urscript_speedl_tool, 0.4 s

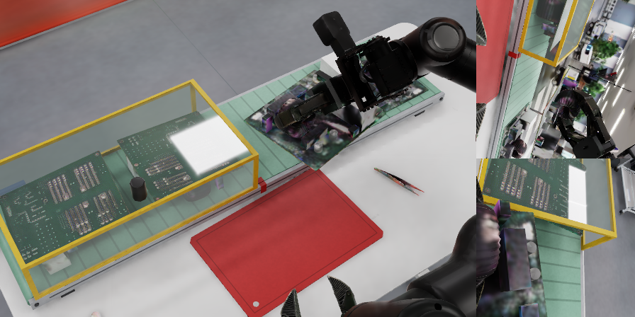R 95 937 902, -58 77 28, 69 28 67, 70. L 123 998 576, -16 8 98, 91 -38 18, 59. Camera 1128, 0 76 65, 100 0 0

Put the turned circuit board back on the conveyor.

speedl(in_tool([0.097, 0.057, 0.080, -0.21, 0.10, 0.28]), a=5) # right
rq_move(175) # right
speedl(in_tool([0.065, -0.082, 0.054, 0.05, -0.09, 0.22]), a=5) # left
rq_move(94) # left
